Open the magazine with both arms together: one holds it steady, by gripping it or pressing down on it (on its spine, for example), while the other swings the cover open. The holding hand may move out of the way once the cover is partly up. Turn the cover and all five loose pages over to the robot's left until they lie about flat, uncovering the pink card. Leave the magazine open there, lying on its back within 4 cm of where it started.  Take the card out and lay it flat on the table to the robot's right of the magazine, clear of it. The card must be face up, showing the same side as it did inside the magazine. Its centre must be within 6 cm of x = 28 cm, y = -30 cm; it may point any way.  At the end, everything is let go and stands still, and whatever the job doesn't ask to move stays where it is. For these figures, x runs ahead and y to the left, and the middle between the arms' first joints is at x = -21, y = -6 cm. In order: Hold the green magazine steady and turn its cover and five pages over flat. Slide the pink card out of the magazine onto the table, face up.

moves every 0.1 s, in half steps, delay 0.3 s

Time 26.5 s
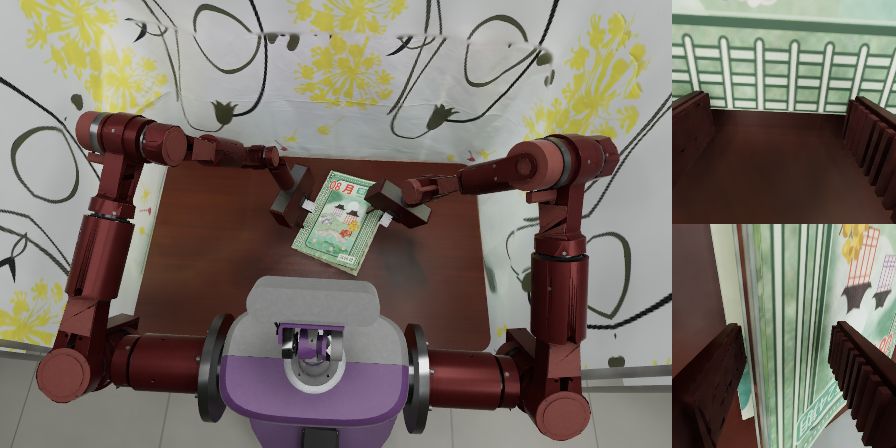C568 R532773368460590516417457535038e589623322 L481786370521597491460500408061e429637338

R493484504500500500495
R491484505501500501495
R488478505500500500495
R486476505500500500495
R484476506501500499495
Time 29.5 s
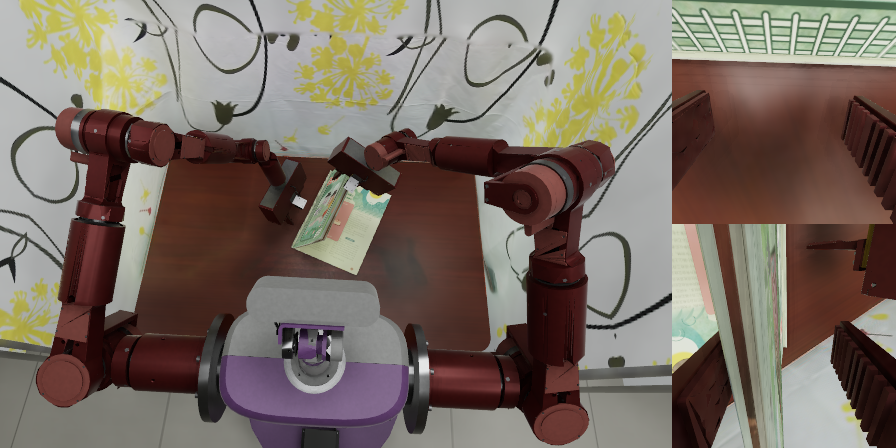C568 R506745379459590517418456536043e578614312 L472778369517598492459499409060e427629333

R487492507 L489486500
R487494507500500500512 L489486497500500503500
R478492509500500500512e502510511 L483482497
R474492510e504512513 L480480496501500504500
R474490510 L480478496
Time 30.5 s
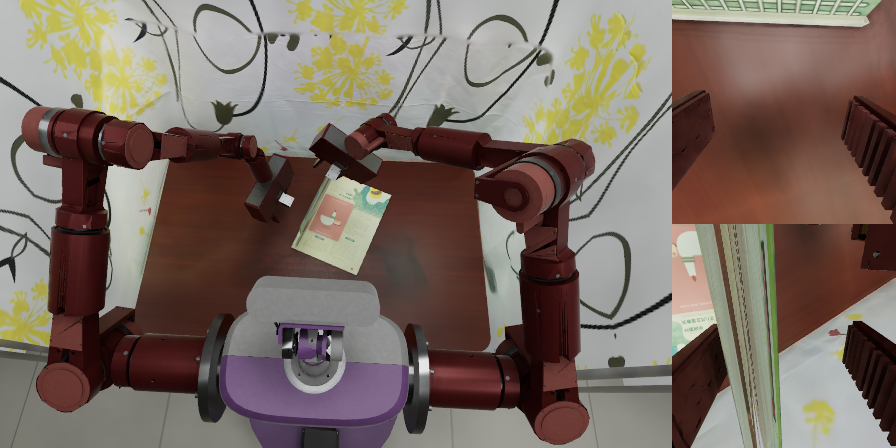C568 R495739384459590517418456536055e575617315 L464769367512599494459499409060e424620326

R478496509 L480478496501500504500e483482488
R478496509 L480478496
R481496506 L483482497503500503500
R481498506 L485480498
R483498508e505516517 L486474499503500503500
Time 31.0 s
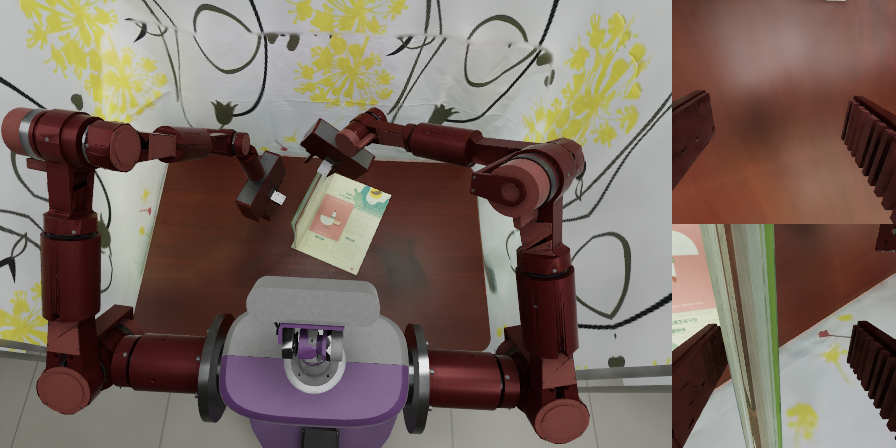C568 R490738387459590517418456536060e574620318 L458764367508600495460499409060e422616322

R481498509e509520519 L486474499
R481498509 L487474498501500504500
R480498508 L487474498
R483500505 L489476500
R481502506e501518516 L494476500
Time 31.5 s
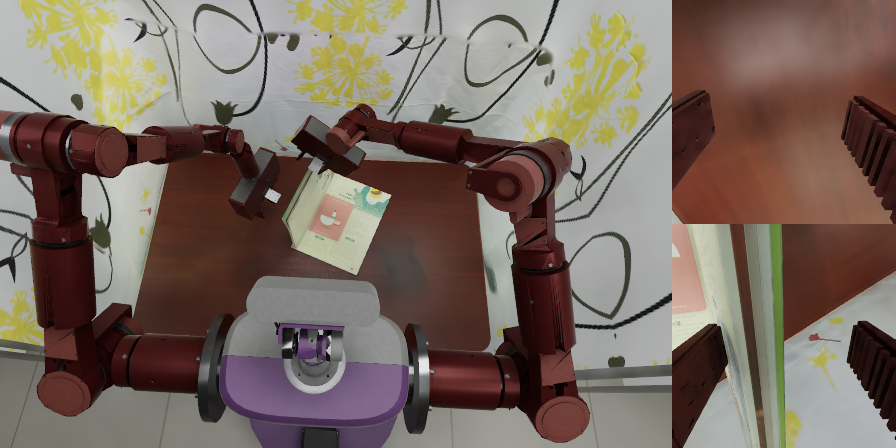C568 R484737389459590517418456536060e573624321 L454757366506600497459500409060e421611317

R477502510e501524518 L497472500
R474502510 L500470500
R474500510 L500470500
R480502505 L500478500
R480504508e499524517 L501490501
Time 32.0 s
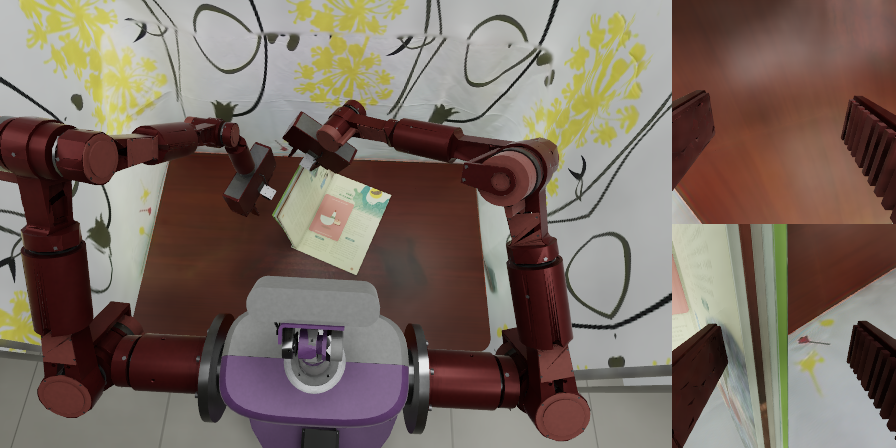C568 R479737391459590517418456536060e571628323 L452752365505600497459499409060e420608314

R477508510e501532521
R474510510
R476510509
R474508507
R481506506e499528517
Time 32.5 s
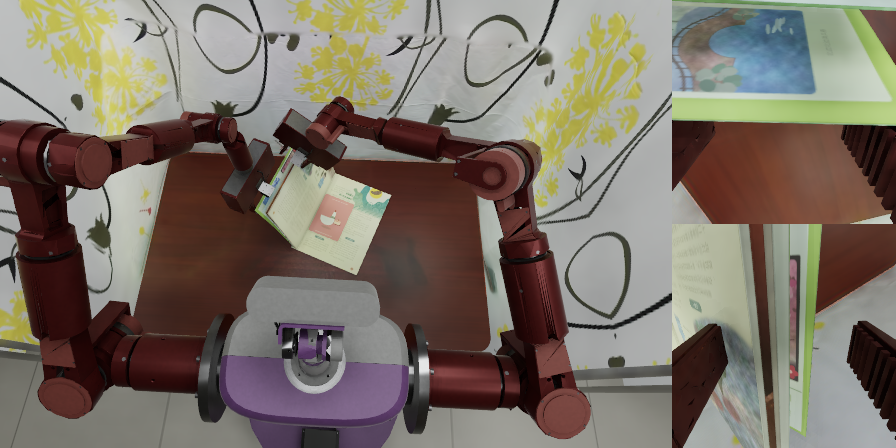C568 R473739394459590517418456536060e569633327 L452749366505600497459499409060e419607312

R503500497500498500495e522514515
R520494492500498500495
R523492490500500500495
R520492492500500500495
R519492494500500500495e530498505
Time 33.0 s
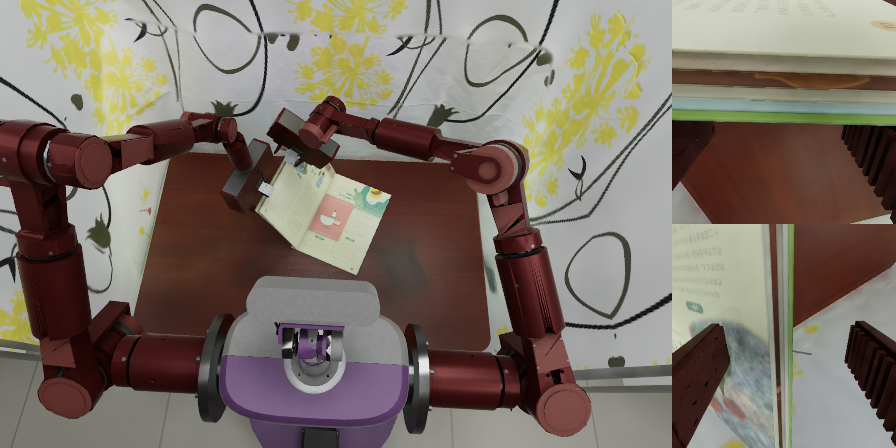C568 R472739394459590517417456535056e569637329 L452749366505600497460499409060e419607312

R519492494500500500495e531502507
R517494495500500500495
R514496495500500500495
R512496495500500500495
R506492497500500500495
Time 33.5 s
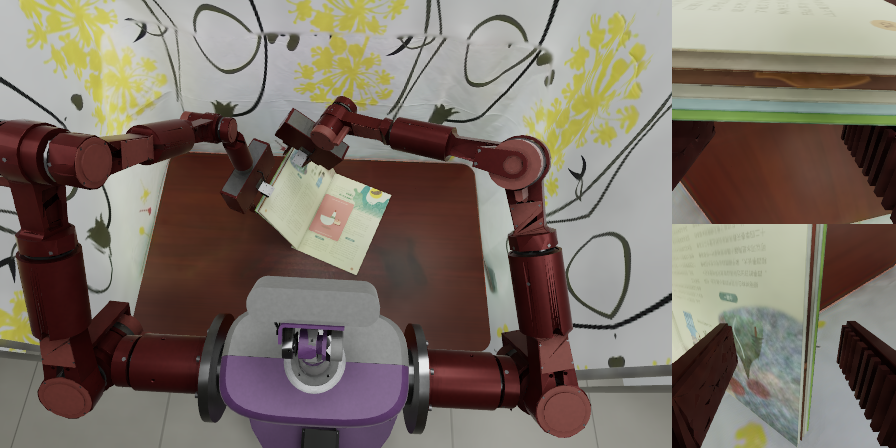C568 R477738392459590517417456535047e576634329 L452749366505600497460499409060e419607312

R503488500500500500495e517506506
R503488500500500500495e518508508
R503490500500500500495
R504494499500500500495
R501494499500500500495
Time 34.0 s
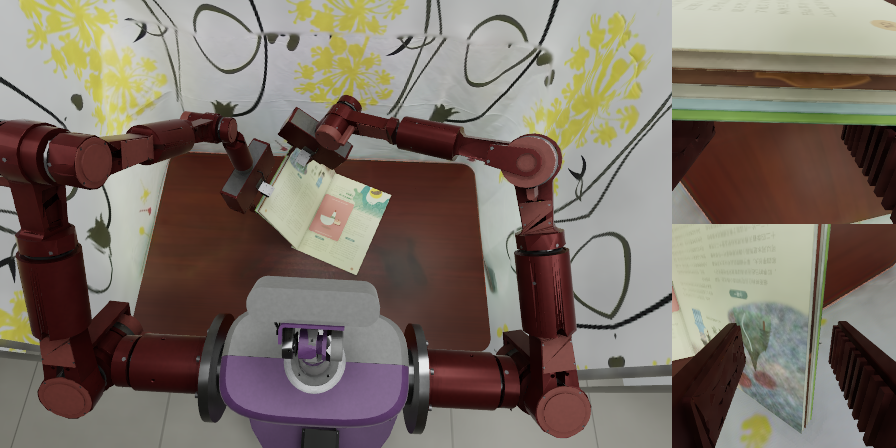C568 R478735391459590517417456535039e579634329 L452749366505600497460499409060e419607312

R501494499500500500495
R501492499500500500495
R503494500500500500495e512508508
R500494500500500500495e514512509
R500496500500500500495
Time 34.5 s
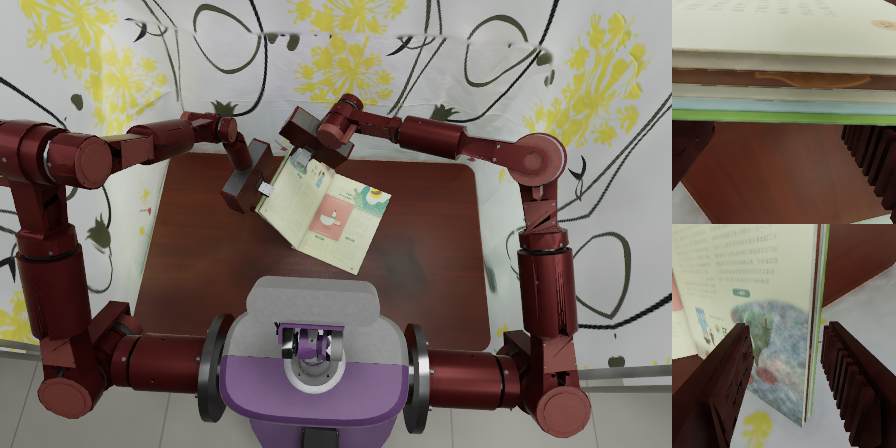C568 R478733391459590517417456535031e580634329 L452749366505600497460499409060e419607312

R501496499500500500495
R501496499500500500495
R501494501500500500495
R500494500500500500495
R501496499500500500495
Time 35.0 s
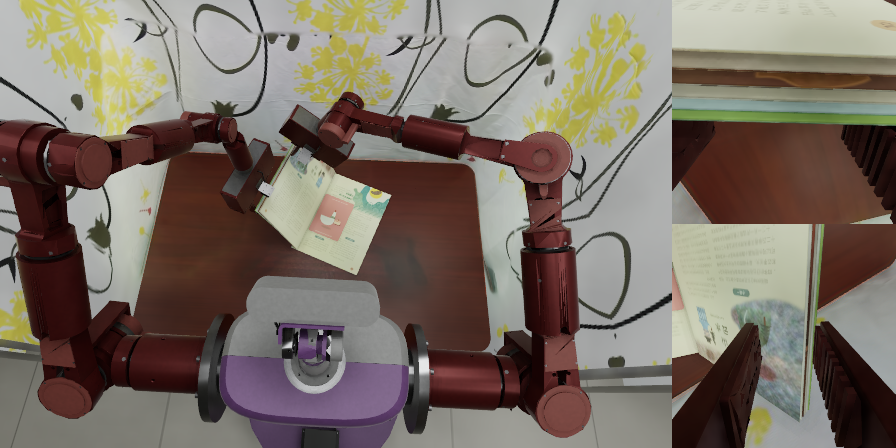C568 R479732391459590517417456535023e582635330 L452749366505600497460499409060e419607312

R501496499500500500495e511508506
R501494501500500500495e511510506
R501496501500500500495
R500498500500500500495
R500500500500500500495
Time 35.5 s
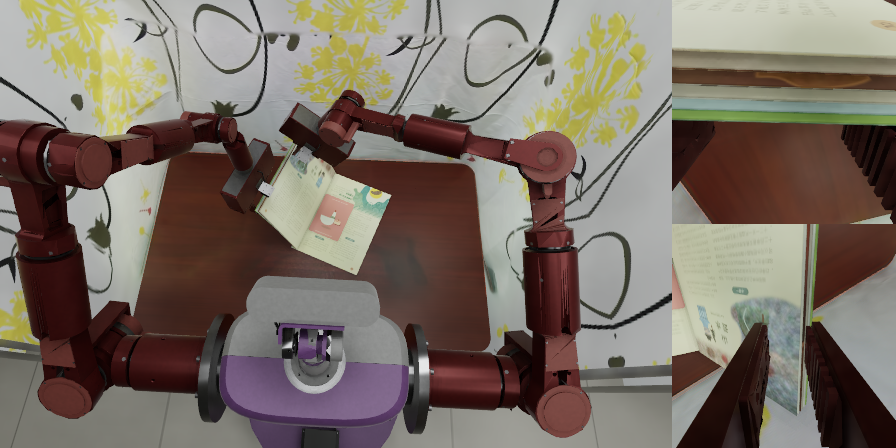C568 R479731391459590517417456535015e583635330 L452749366505600497460499409060e419607312

R500500500501500499495
R500500500501500499495
R500500500500500500495
hold
hold
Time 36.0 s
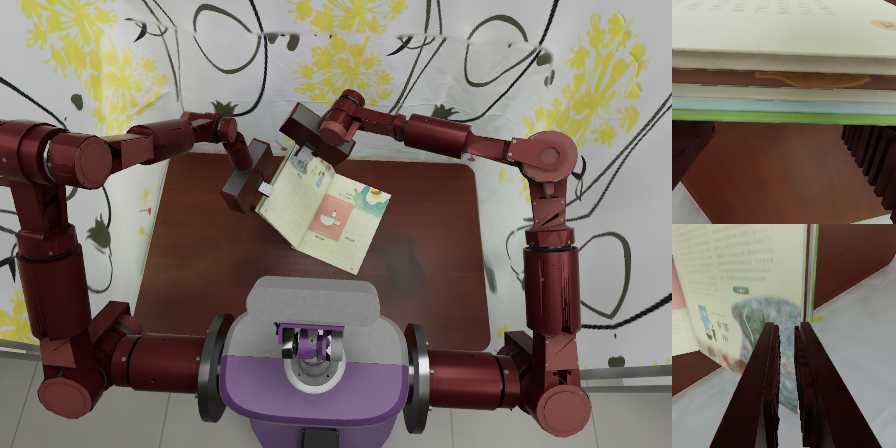C568 R479731391459590517418456535002e583636330 L452749366505600497460499409060e419607312

hold
R500506494500498500500e503500500
R501522486499492501500e501502501
R501546475496486504500e503504503
R504564463494484505500e501506504
R510578455495482507500e503508506
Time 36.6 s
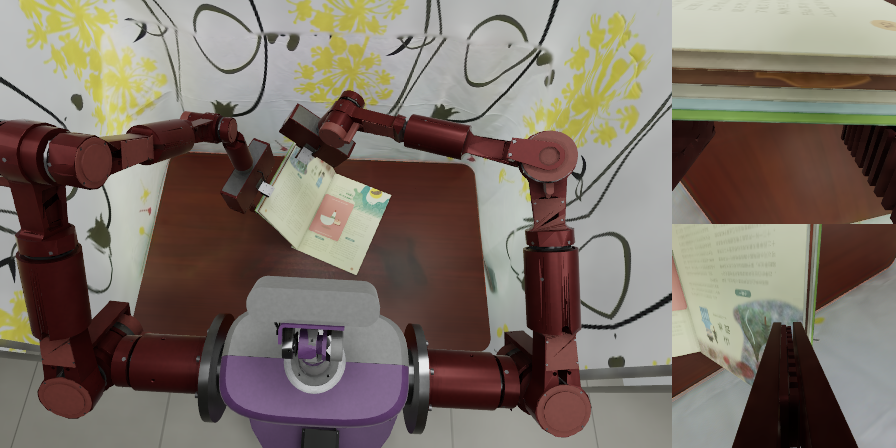C568 R479733389458590515416456532000e584636331 L452749366505600497460499409060e419607312

R516586452494480508500e501510507
R524592453495482510500e501510507
R533594459498486510500e501510507
R542592466501490507500e501510507
R549584474504494504500e501510507
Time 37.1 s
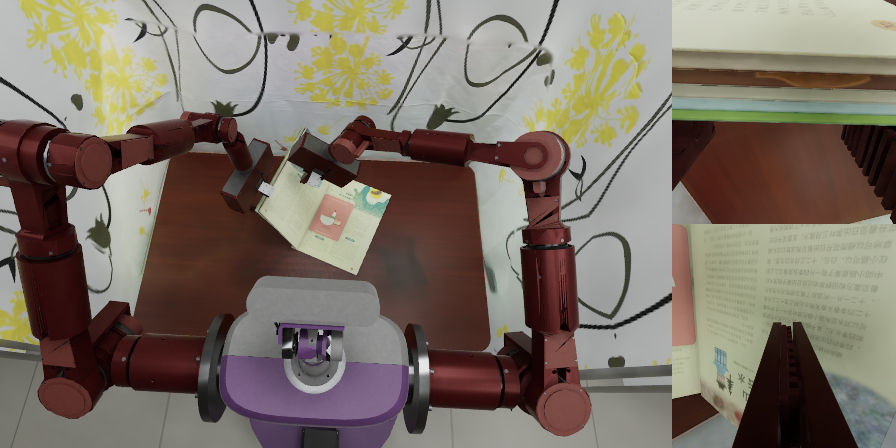C568 R482752379450587505415451520000e584638332 L452749366505600497460499409060e419607312

R555578479506498503500e500508506
R557568488506500500500e500508506
R553556492504500499500e500508506
R543540496504500499500e500506503
R526524498e499502501
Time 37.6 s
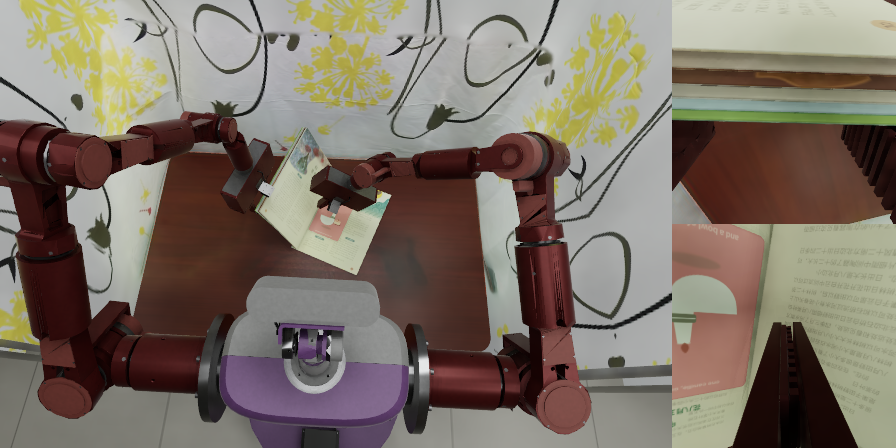C568 R496775372447585505416447512000e584640333 L452749366505600497460499409060e419607312

R508510500e500500500
hold
hold
hold
hold
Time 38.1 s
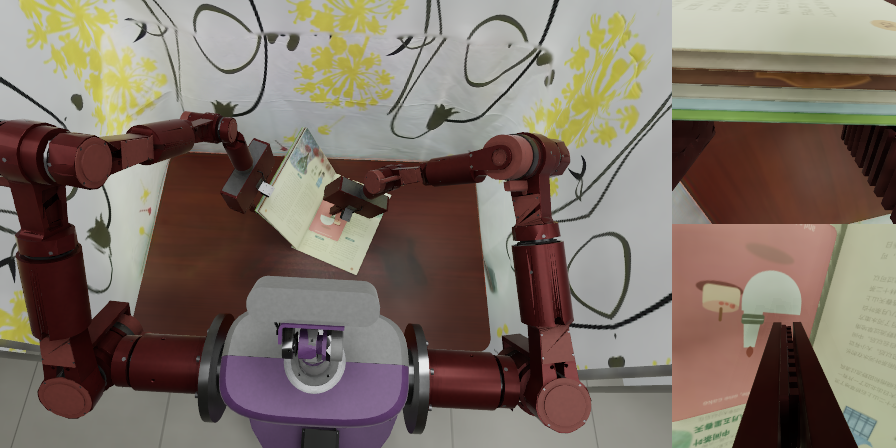C568 R501779372447585507416447512000e584641334 L452749366505600497460499409060e419607312

R500506500 L490506504501500501500
R497512500 L481514509
R496514498 L478516512
R494514500 L478516509
R494514500 L478516509500500503500
R496514498 L478516509
R499510499 L478518509
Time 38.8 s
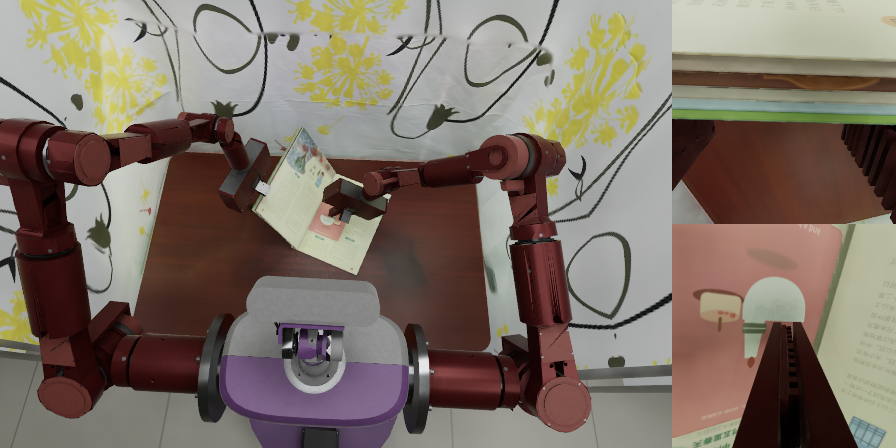C568 R500782371447585506416447512000e583643335 L448751368504600498460500409060e418608314

R500508500 L480520508
R499506501 L481520506
R500506500 L481520506
R500506500 L480520508501500501500
R500506500 L484516506
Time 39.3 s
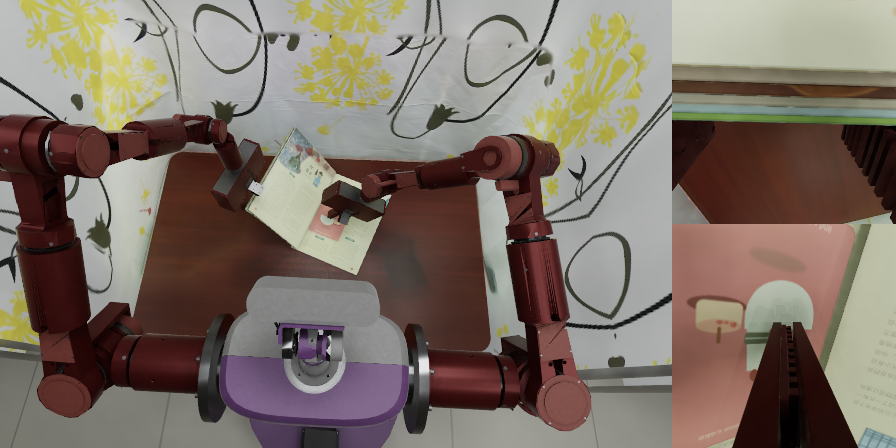C568 R499785371447585506416447512000e582645336 L443756370504600498459499409060e416610318

L487518507
L484522506
R500502500 L483524505
R500504500 L484524506500500503500
L484524506
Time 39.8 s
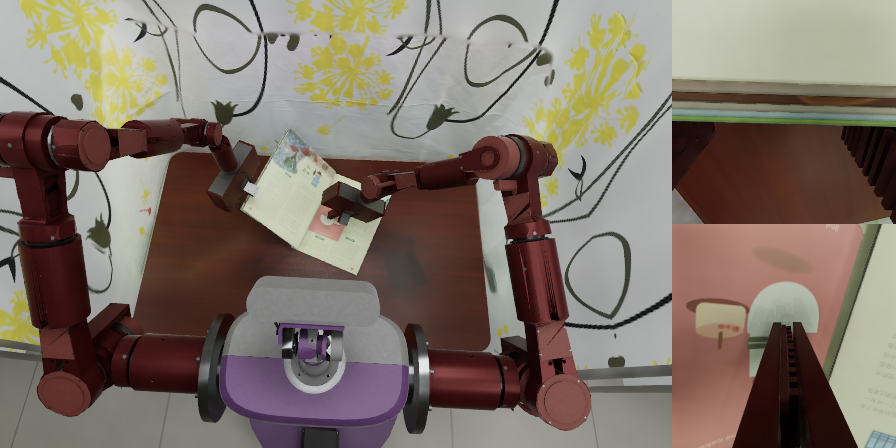C568 R499786371447585506416447512000e582645336 L439761372503600498459500409060e415613321

R500502500 L487520504
R500502500 L490520504
R500504500e508506503 L488524505
Re510506505 L487526504
L487526504
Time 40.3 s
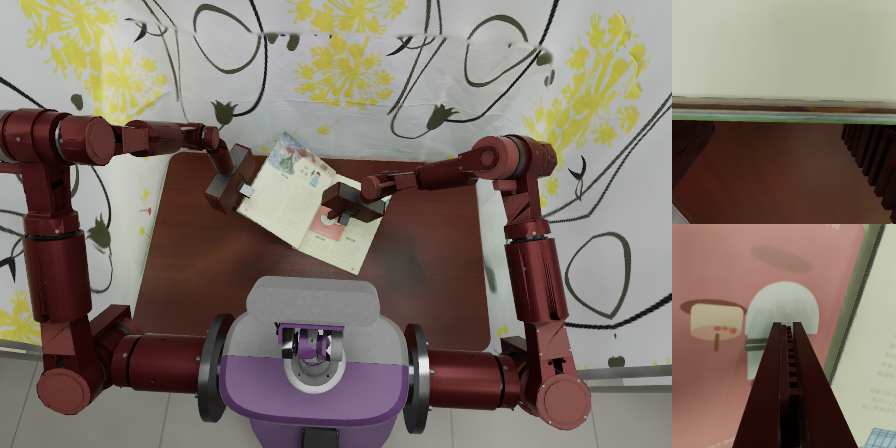C568 R499786371447585506416447512000e582646336 L435767374502600499460499409060e413616325

R500502500 L487526504501500501500
R500502500 L490522504
L491522502
L491526502
L491528502
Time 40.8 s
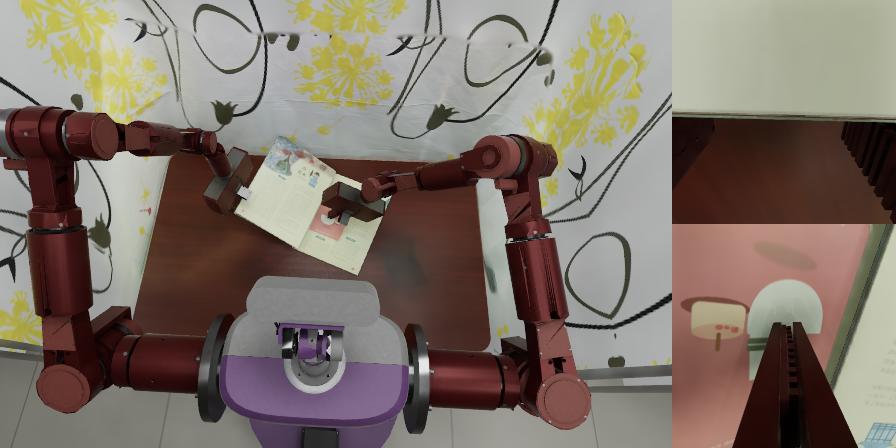C568 R499787372448585507416447511000e583647337 L432773375501600500460500408060e412620329

L491528502
L491528502500500503500
L496520501
L497520500
L496526501
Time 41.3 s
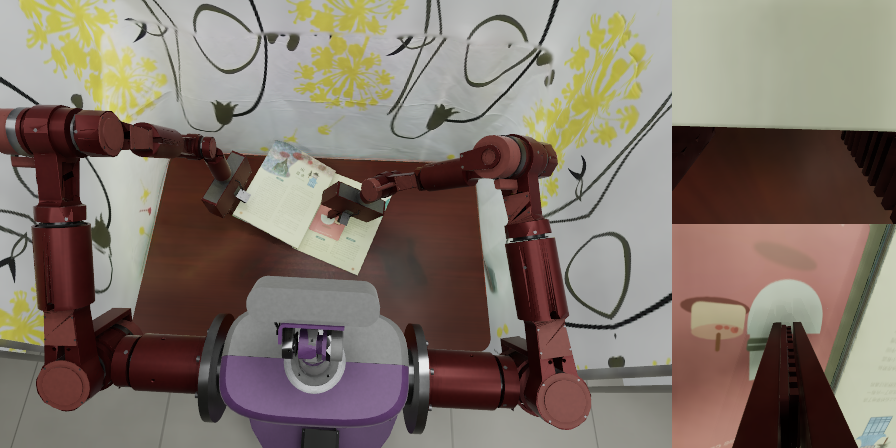C568 R499787372447585507416447511000e583647337 L430779376501600499460500408060e412624333

L494528500
L494524500
L496520501
L494514503
L493510501
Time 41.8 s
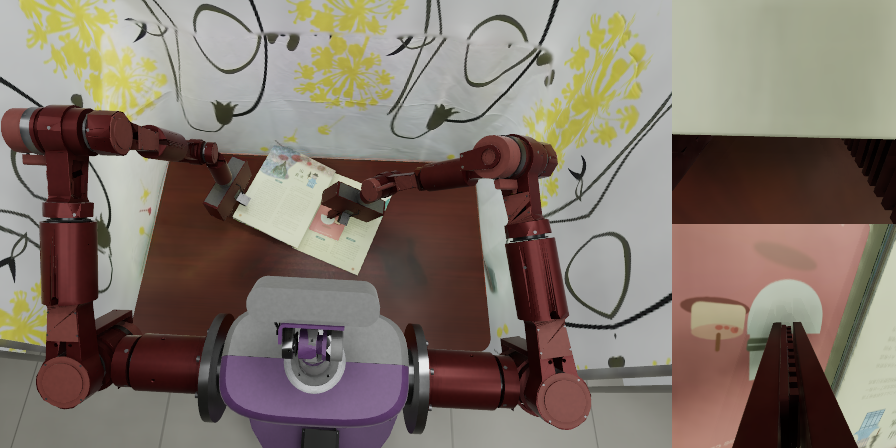C568 R499787372447585507416447511000e583647337 L429785376500600500460500408060e412628336

Re510506502 L491500502
Re511506503 L491492505
L491490505
L493492504
L494494503
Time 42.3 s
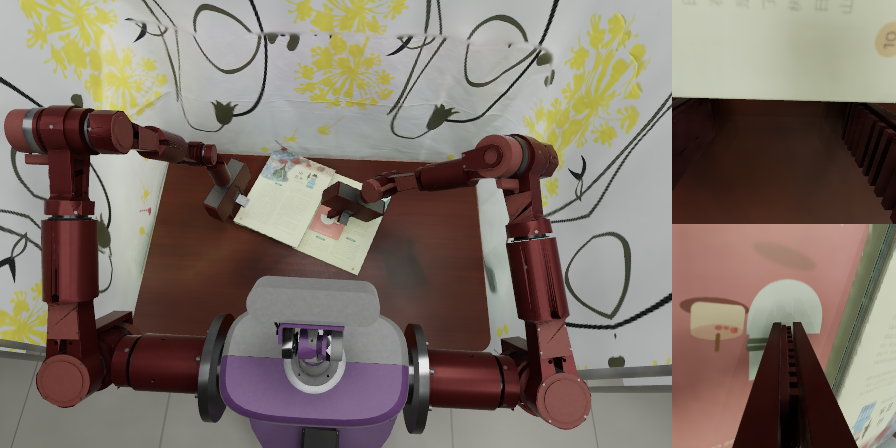C568 R499787372447585507416447512000e583647337 L427787377500600499460499408060e411630337

L497494500
L499492499
L500490500
L500492500
L499492499
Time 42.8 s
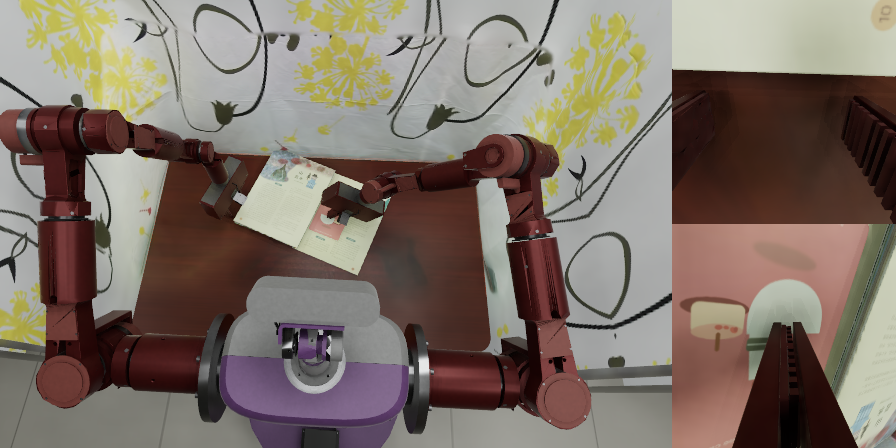C568 R499787372447585507416447511000e584648337 L426785378500600499460500408060e410629336

L499494499
L500494500
L500494500
L500494500
L499496499
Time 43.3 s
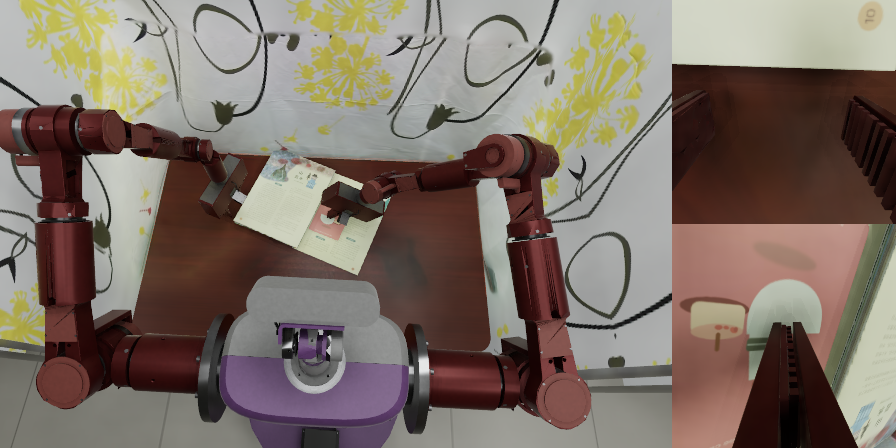C568 R499787372447585507416447511000e584648337 L426783378500600499460500408060e410627335

L499496499
L500496500e510496496
L500496500e512496495
L500494500
Re510506502 L500494500
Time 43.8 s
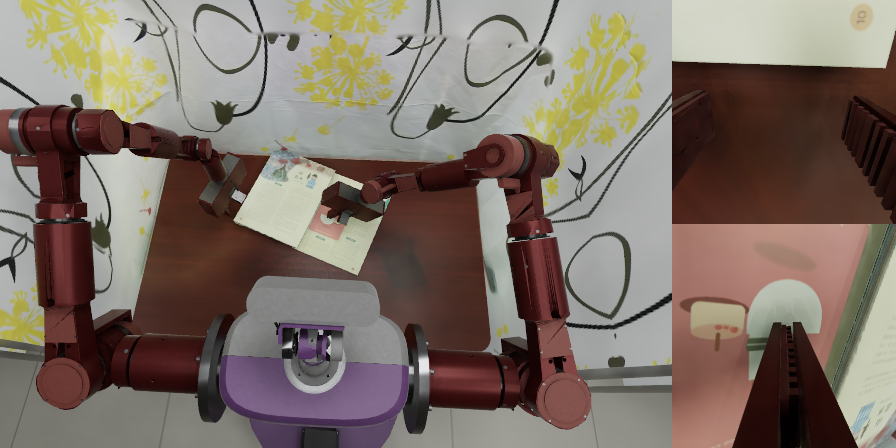C568 R499787372447585507416447511000e584648337 L425782378500600499460499408060e410626335

Re511506503 L500496500
L499496499
hold
hold
hold
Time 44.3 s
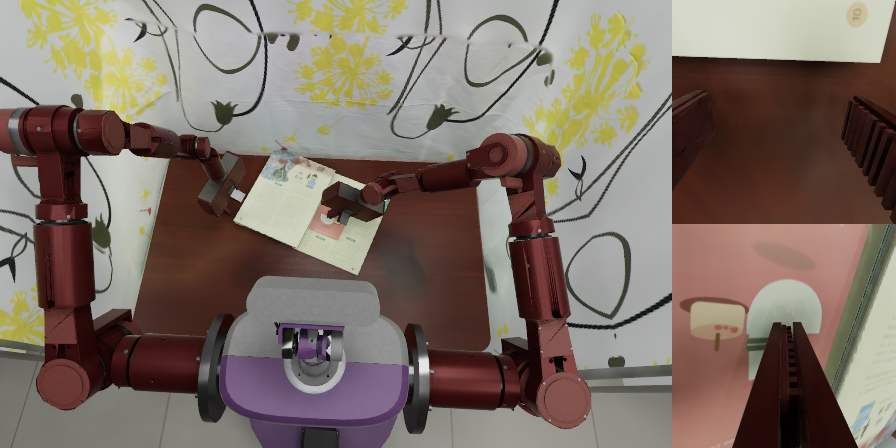C568 R499787372447585507416447511000e585648337 L426780377500600500460500408060e411625334

hold
hold
R504500499501502499500 L503488500500500500524
R510500499500502497500 L508476500500500500524
R514500501499500496500 L510472502500500500507
